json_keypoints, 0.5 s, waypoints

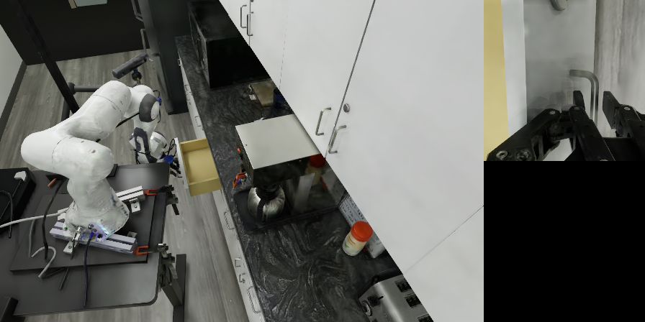R 152 486 -121, 48 -5 -87, -86 -18 -47, 26. Camera 438 -577 1162, 5 66 -75, 100 -8 0
{"arm": {"points": [93.6, 491.8, -16.3, 171.5, 490.5, -110.5, 131.6, 482.1, -132.1]}}

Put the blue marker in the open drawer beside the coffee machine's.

{"arm": {"points": [95.8, 488.4, 15.8, 161.6, 484.9, -87.0, 119.7, 475.7, -103.3]}}
